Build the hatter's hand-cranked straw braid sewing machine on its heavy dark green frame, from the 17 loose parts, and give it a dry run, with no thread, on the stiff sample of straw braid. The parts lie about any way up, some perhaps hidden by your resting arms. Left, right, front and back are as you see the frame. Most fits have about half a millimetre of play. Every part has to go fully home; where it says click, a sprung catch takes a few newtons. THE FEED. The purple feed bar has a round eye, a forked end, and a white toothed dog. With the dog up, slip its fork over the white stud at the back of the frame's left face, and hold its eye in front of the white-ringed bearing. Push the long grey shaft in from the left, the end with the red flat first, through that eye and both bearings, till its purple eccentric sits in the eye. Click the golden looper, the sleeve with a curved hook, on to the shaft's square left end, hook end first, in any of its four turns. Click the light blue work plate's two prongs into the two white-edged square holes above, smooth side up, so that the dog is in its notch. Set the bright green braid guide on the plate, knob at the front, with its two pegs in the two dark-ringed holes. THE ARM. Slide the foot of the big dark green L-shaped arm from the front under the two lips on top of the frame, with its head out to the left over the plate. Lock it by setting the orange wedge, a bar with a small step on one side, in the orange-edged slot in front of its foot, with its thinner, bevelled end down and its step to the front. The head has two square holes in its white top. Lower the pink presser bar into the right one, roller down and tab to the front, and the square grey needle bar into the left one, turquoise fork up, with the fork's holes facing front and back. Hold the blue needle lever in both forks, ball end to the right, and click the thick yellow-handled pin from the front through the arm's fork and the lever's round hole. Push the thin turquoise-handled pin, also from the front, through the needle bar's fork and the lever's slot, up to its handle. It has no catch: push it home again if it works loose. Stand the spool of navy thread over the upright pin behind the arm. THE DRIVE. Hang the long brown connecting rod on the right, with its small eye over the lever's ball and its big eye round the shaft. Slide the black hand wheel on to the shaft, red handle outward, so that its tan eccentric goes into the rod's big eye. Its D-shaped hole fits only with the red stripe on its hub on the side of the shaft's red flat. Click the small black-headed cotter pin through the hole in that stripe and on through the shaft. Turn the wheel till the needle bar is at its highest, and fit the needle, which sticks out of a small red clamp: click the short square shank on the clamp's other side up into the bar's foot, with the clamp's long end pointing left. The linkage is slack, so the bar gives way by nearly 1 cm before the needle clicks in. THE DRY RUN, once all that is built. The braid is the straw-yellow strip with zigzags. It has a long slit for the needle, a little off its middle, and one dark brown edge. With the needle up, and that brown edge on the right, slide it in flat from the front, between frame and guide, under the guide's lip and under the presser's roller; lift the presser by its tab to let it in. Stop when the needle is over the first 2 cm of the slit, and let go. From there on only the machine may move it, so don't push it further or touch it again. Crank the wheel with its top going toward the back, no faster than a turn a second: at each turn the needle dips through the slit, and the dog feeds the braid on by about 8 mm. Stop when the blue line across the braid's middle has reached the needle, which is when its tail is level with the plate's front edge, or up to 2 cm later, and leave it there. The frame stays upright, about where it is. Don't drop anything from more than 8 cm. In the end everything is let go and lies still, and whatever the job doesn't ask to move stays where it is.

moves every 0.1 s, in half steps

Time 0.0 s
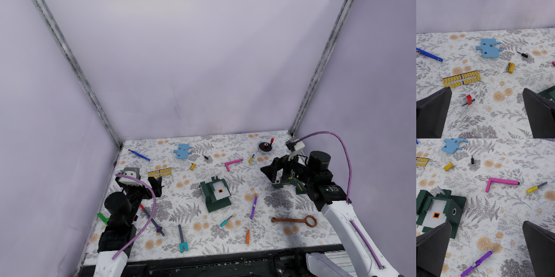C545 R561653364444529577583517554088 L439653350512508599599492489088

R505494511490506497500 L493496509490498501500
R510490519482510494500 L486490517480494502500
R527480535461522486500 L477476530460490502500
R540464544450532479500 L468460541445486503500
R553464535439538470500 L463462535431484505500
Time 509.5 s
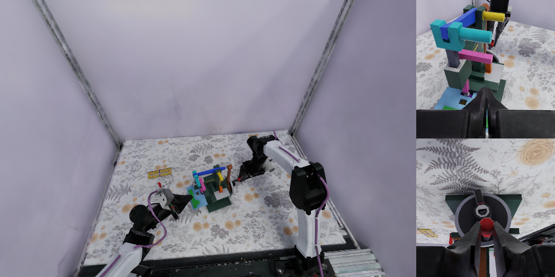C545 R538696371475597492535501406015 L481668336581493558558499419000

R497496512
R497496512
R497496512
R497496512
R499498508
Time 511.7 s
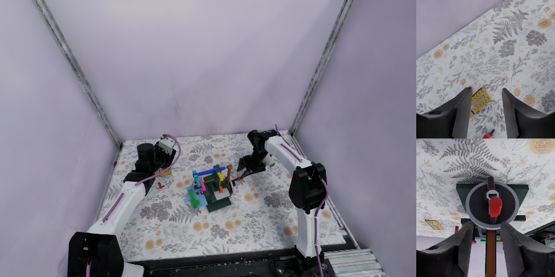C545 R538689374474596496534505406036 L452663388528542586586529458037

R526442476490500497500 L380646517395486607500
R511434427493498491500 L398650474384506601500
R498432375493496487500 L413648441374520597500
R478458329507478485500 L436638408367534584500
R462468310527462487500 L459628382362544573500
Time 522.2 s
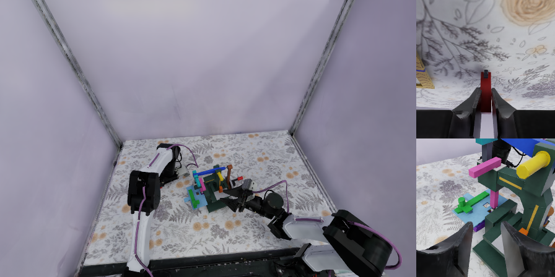C545 R512674341409491540541498591036 L434713372478597487544498410011

L536438485519488448490
L560438480532480413490
L585432472549480384490
L606422486564480372490
L616420501574490376490
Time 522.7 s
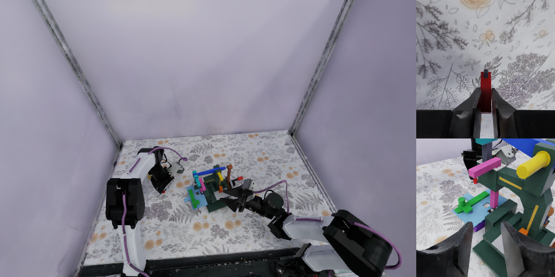C545 R512674341409491540541498591036 L440708362526597500553485417011

L621420512575498385490
L611422511572504400490
L598416507569508410490
L580416506561508427490
L566414504556510439490
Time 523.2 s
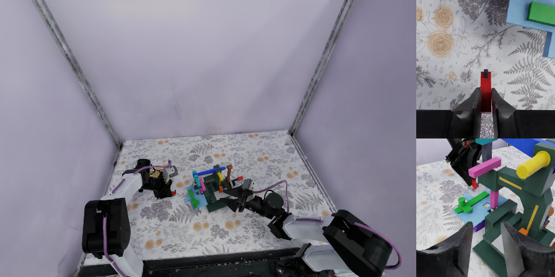C545 R512674341409491540541498591036 L455702356568569525547484413011

L556420503549510450490
L547428496542510456490
L541434490536508461490
L538436485534508463490
L538438482533510467490
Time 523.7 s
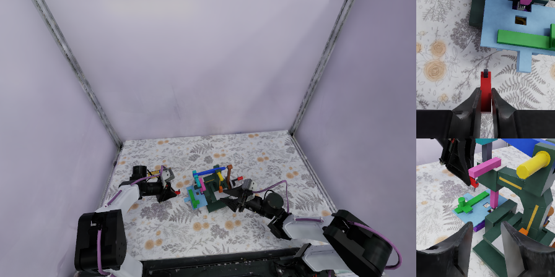C545 R512674341409491540541498591036 L460696354581550532543489410011

L536438479531510467490
L536440479531512471490
L536444479529512473490
L536446479527512474490
L536450479524512476490
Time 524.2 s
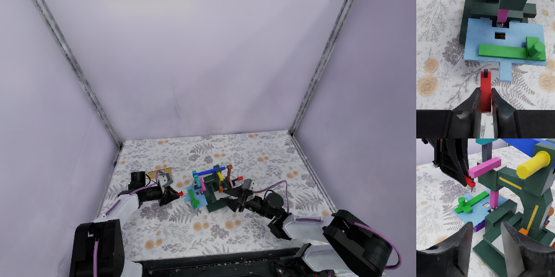C545 R512674341409491540541498591036 L464693350586537534539493408011

L538452484522510480490
L537454489520510482490
L539456494517508486490
L541460496515508487490
L533464495513508491490
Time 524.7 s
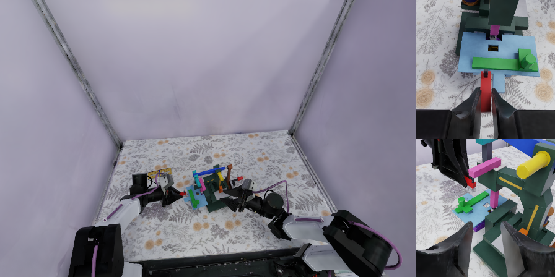C545 R512674341409491540541498591036 L468691349589531534538494408011

L525466494513508491490
L517468494513506493490
L515468493513506493490
L515470493513506493490
L513470491513506495490
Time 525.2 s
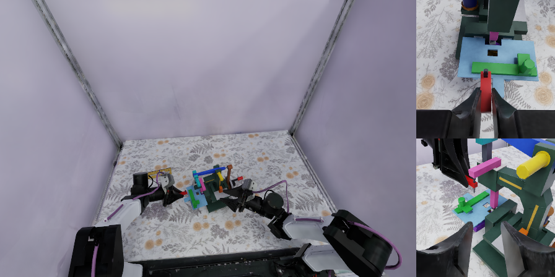C545 R512674341409491540541498591036 L469689350589530534537495407011

L513474491511506495490
L511482491509506495490
L507494495
L502502496
hold
